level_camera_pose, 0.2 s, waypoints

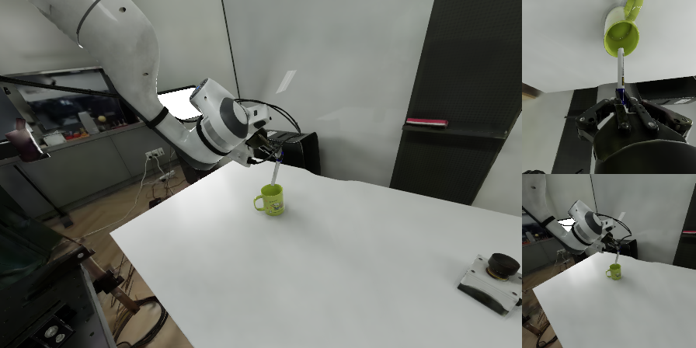R 23 290 625, 51 76 39, -61 0 79, 15. Camera 508, -7 49 87, 99 14 0
R506572406551576539439500579015

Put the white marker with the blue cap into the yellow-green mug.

R504579405553574541439500579000
